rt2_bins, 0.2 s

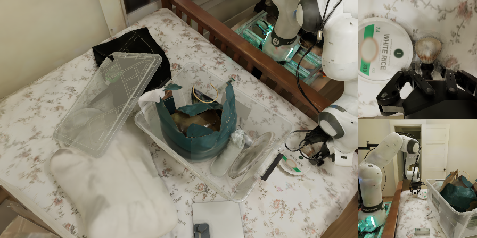R 304 496 26, 0 -3 -100, -100 8 0, 60. Camera 1008 339 1123, -30 -33 -89, -74 67 0

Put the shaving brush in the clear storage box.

0 128 128 128 127 128 127 197
